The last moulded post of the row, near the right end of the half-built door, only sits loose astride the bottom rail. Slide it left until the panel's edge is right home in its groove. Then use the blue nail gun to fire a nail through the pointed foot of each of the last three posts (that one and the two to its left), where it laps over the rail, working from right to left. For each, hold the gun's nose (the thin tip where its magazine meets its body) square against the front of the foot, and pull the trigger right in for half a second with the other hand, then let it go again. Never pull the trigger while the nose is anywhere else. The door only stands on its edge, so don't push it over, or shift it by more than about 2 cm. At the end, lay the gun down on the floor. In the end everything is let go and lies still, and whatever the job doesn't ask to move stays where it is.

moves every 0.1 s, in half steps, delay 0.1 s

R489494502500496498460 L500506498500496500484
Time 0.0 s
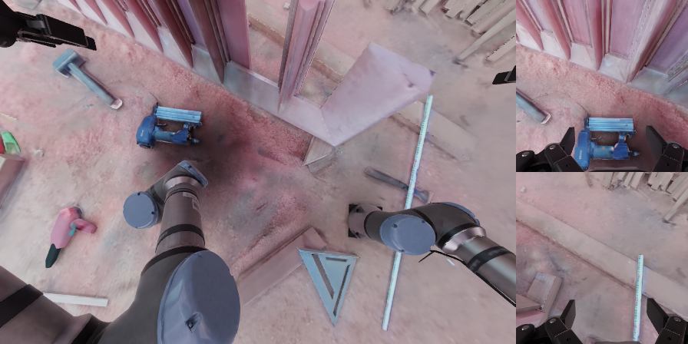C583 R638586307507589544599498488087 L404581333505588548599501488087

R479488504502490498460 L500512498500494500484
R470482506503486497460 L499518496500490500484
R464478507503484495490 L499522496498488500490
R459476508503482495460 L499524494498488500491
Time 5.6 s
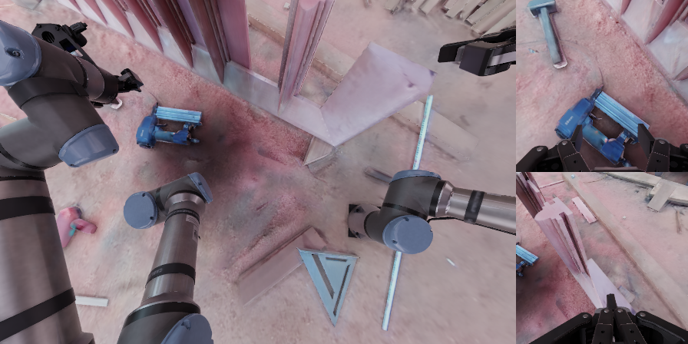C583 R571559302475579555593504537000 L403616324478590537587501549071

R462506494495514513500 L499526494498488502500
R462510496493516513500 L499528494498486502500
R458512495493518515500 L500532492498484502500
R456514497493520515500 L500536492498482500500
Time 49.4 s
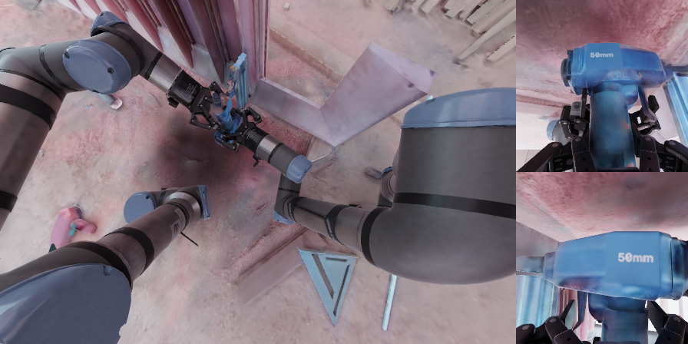C583 R471637314425524562437503423087 L477628305567564463548500588050

R502500502
R503500505
R492502507 L489500504
R479502510 L478500506502500500490
R469504512502498502500 L468502507503500503490
R461506512 L459502508
R456508513 L456504507503500505490
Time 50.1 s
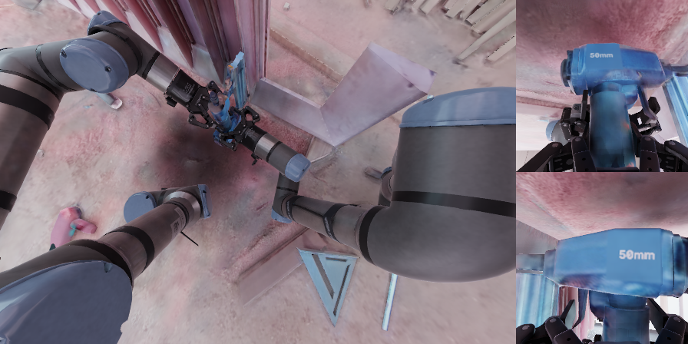C583 R469636315425523562437502423087 L476628306567564464548500588050

R454508513 L455504509
R459508512500498502500 L459504508503500505490
R460506516 L459502512
R459506518500496502500 L460500514
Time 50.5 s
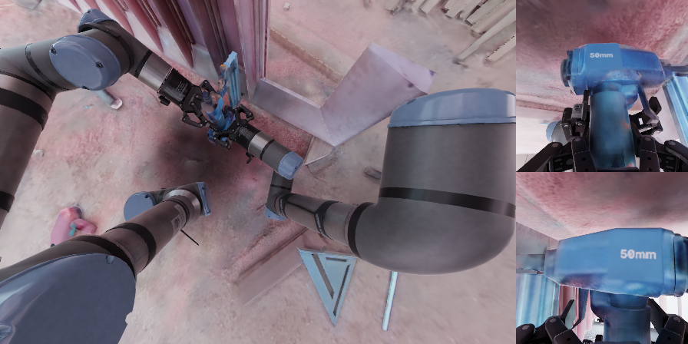C583 R464636317424522562437502422087 L470628307566566464548499588050

R458504522 L459500518501500504490
R458504524502496502500 L458500522
R458504526 L458500522501498504490
R458504526 L458500524
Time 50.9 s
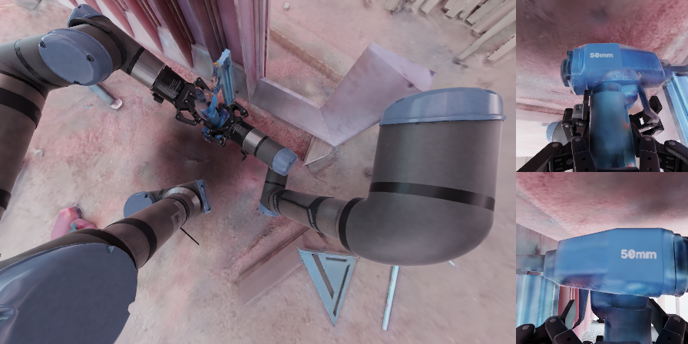C583 R459636319423521560438501421087 L466628309565567465548499588050

R458504526502498502500 L458500524
R463504521 L463500519
R465504521502496502500 L465500519502500502490
R467506520 L468500518
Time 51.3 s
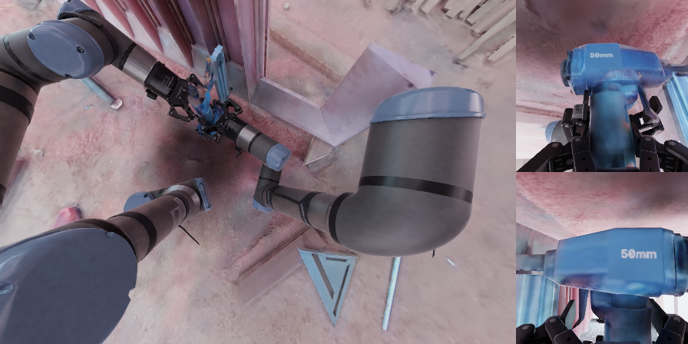C583 R454636322423520560439501421087 L461628312565568466547499588050

R467506520 L468500518
R470506518 L470500516501500504490
R472506516 L470500514
R474506515500498500500 L475500513
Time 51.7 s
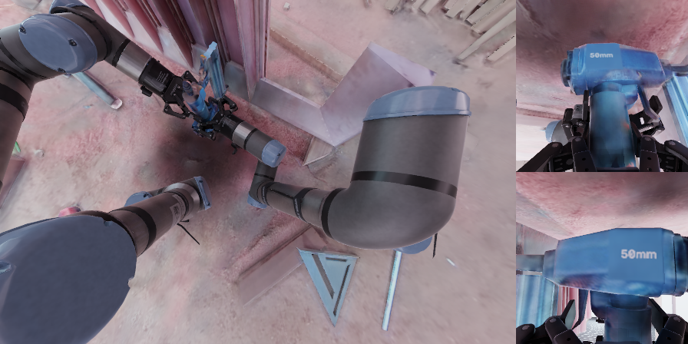C583 R450636325422519559440501420087 L457628315564569467547499588050

R476506515 L475500513
R479504514 L477500511
R479504512500498502500 L479500510
R481504510 L482500508
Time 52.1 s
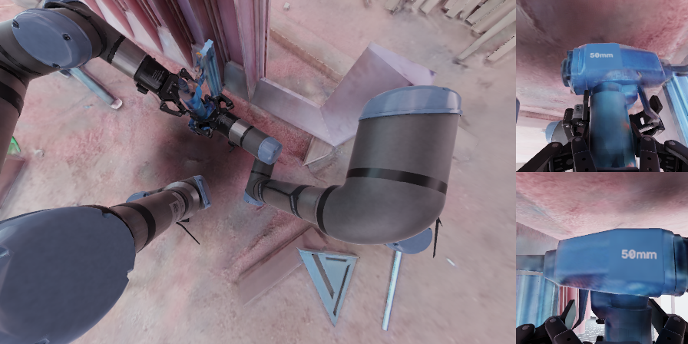C583 R447636327421519559441501420087 L454628317564570467547499588050

R484506509 L484500507
R486506509 L486500507
R486506507 L487500505
R488506508 L489500506500500502490
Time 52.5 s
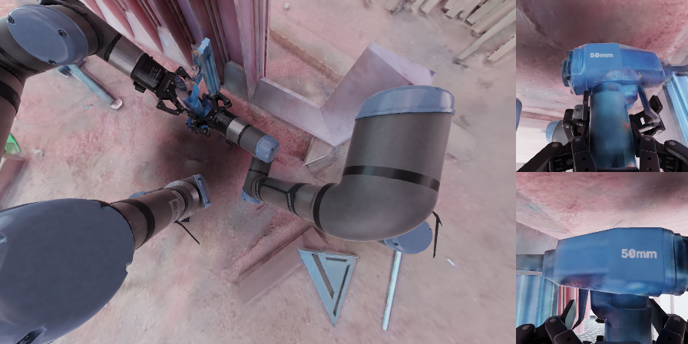C583 R445636328421518558441501419087 L453628318564570467547499589050

R489506506 L489502504
R491506504500498500500 L491502502
R493506505 L491502502
R493506505 L493500505
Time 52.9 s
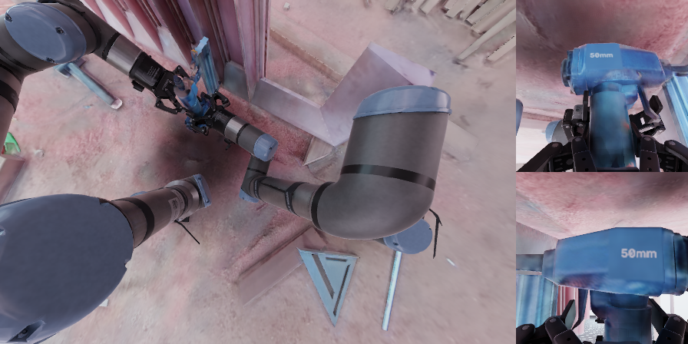C583 R444636329420518558441500419087 L451628319563570467546499589050

R494506507 L495500505
R494506507500498500500 L495500505
R496506507 L495500505
R496508507500496500500 L495500505
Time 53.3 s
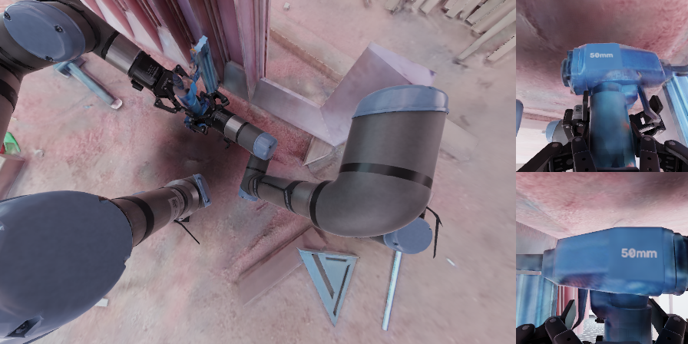C583 R443636329420517557442500419087 L451628319563570467546500589050

R499508506 L497500505
R501508506 L499500506
R501506504
R502506502 L501500504
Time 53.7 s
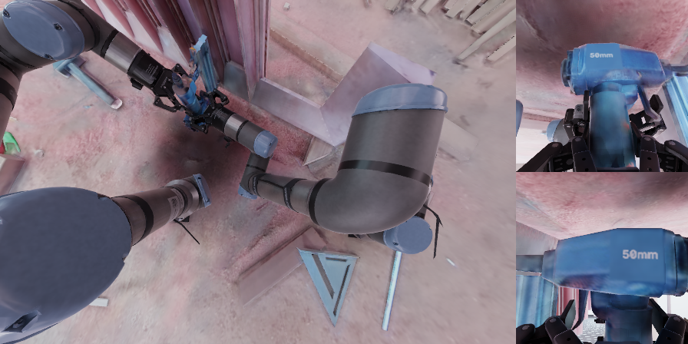C583 R443636330419517556443500418087 L450628320563570467546500589050

R500506502 L503500503
R500506500
R500506500
hold
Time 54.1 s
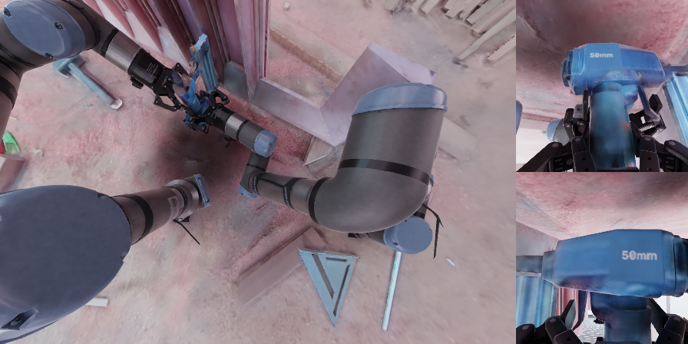C583 R443636330419517556443500418087 L451628321563570467546500589050

hold
hold
hold
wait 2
R498498498500500500478 L500500500
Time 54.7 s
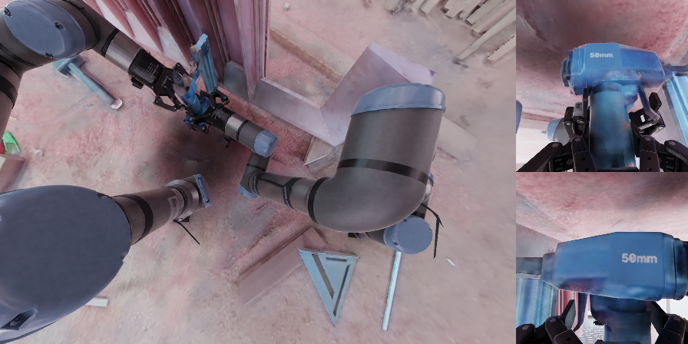C583 R443637330419517556443500418087 L451628321563570467546500589050

R498498498500500500478 L502500502
R498498498500500500478
hold
R502498502500502500489
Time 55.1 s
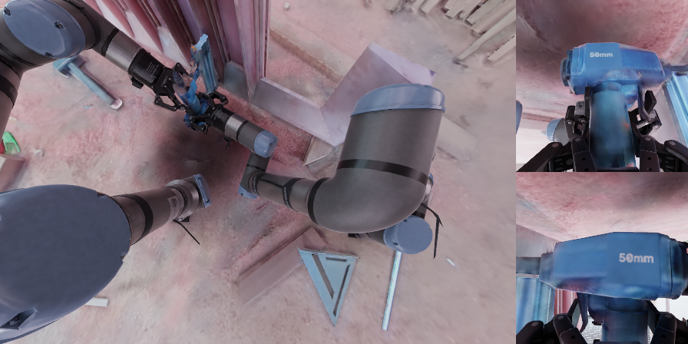C583 R443637330419517556443500418077 L451628321563570467547500589050

R502498502500502500489
R502498502500502500489
hold
hold
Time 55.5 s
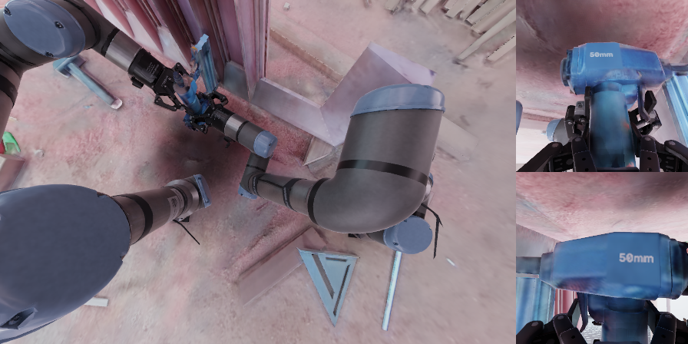C583 R443637330419517556443500418077 L451628321563570467547500588050

hold
hold
R500498500500500500514
R500498500500500500510
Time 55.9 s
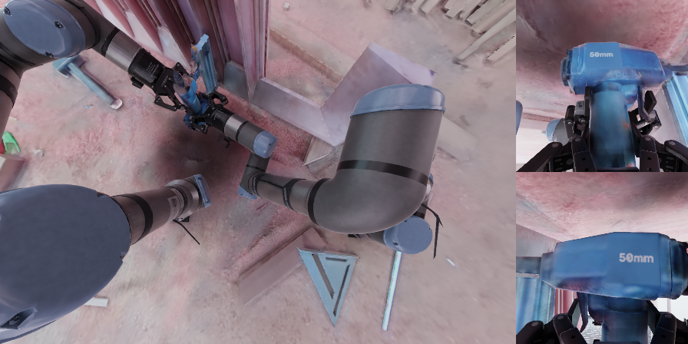C583 R443637330419517556443500418077 L451628321563570467547500588050

R500498500500500500510
R500498500500500500510
R498500498500498500505
hold
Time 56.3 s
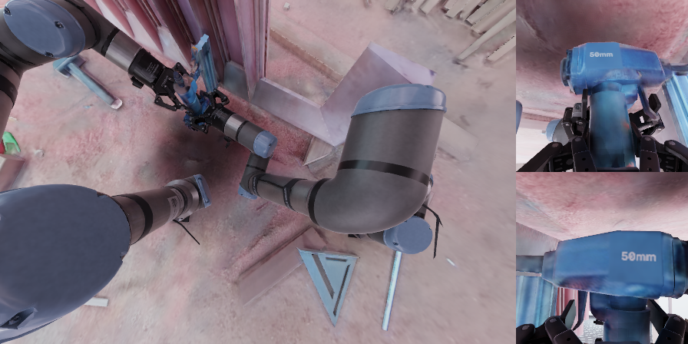C583 R443636330420517557442500418087 L451628321563570467547500589050

hold
hold
hold
hold
